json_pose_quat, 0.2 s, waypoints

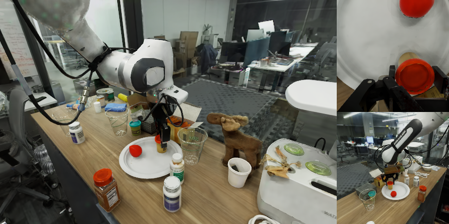R 662 27 46, 0 1 -100, 50 87 1, 51. Camera 304 -346 423, 65 61 -45, 68 -74 -2
{"arm": {"position": [0.662, 0.027, 0.046], "rotation": [0.002, -0.259, -0.966, -0.003], "gripper": 0.051}}

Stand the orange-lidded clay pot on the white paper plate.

{"arm": {"position": [0.663, 0.025, 0.046], "rotation": [0.000, -0.257, -0.966, 0.001], "gripper": 0.011}}
